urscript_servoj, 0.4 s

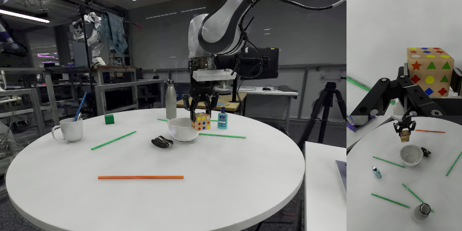R joints 1 5 3 -137 1 141 40, 494 35 128, -3 0 -100, 60 80 -1, 55. Camera 199 598 299, 58 -77 -24, -80 -60 -2
servoj([0.0247, 0.0955, 0.0470, -2.3878, 0.0243, 2.4631, 0.7018])
rq_move(96)

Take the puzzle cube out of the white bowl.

servoj([0.0449, 0.2364, 0.0485, -2.4759, 0.0040, 2.7192, 0.7465])
rq_move(214)
